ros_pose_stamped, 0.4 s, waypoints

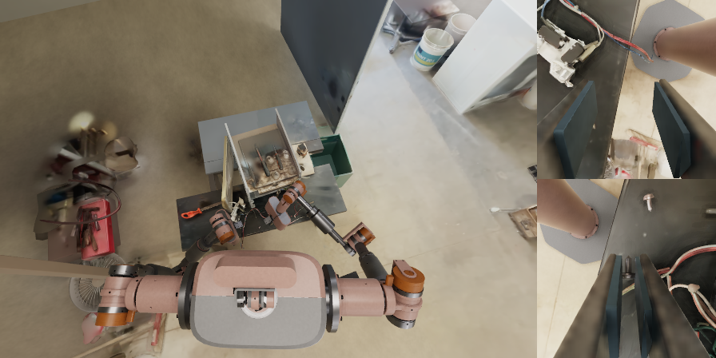R 322 -23 59, -13 26 -96, 85 52 2, 7. L 256 149 136, 3 -8 -100, -90 -44 0, 34. Camera 18 -32 1353, 38 2 -92, 1 -100 -1
right_pose: {position: {x: 0.3219, y: -0.0227, z: 0.0590}, orientation: {x: -0.483, y: -0.863, z: -0.082, w: 0.121}}
right_gripper: {position: 0.0069}
left_pose: {position: {x: 0.2563, y: 0.1490, z: 0.1356}, orientation: {x: 0.849, y: -0.527, z: 0.035, w: 0.023}}
left_gripper: {position: 0.0340}

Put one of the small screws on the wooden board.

right_pose: {position: {x: 0.3441, y: -0.0979, z: 0.1000}, orientation: {x: -0.554, y: -0.811, z: -0.130, w: 0.137}}
right_gripper: {position: 0.0003}
left_pose: {position: {x: 0.2562, y: 0.1489, z: 0.1354}, orientation: {x: 0.849, y: -0.527, z: 0.035, w: 0.023}}
left_gripper: {position: 0.0333}
